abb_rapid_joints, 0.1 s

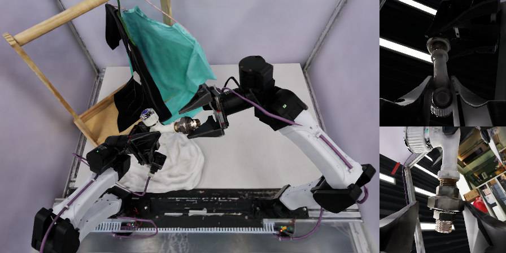R joints 45 80 100 -34 -61 116, 105 32 516, -29 95 -12, -57 -27 -77, 59. L joints -25 48 26 80 62 109, 110 109 457, -14 -91 40, 93 -26 -27, 23. Camera -164 7 970, 49 4 -87, 1 -100 -4
T_ROB_R: MoveAbsJ [44.6,80.4,99.8,-34.0,-60.9,116.0], vmax, fine, tool0;
T_ROB_R: g_MoveTo 59.1;
T_ROB_L: MoveAbsJ [-24.7,48.1,26.3,80.0,62.3,108.8], vmax, fine, tool0;
T_ROB_L: g_MoveTo 23.0;

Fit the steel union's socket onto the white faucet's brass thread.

T_ROB_R: MoveAbsJ [45.2,80.5,99.8,-34.4,-60.7,116.1], vmax, fine, tool0;
T_ROB_R: g_MoveTo 59.8;
T_ROB_L: MoveAbsJ [-24.9,47.9,26.5,80.4,61.2,109.8], vmax, fine, tool0;
T_ROB_L: g_MoveTo 10.4;
